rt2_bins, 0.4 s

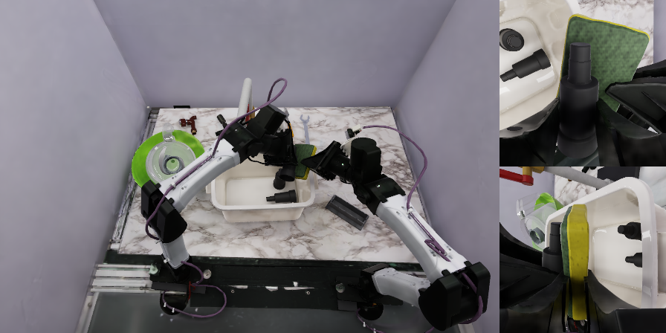R 309 -82 265, 67 63 -39, 7 -58 -81, 13. L 307 -25 266, 41 -55 -73, -17 -83 53, 37. Camera -162 30 974, 53 8 -85, 10 -99 -3

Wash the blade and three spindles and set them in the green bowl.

0 117 131 125 128 128 129 255 129 129 128 128 127 129 255
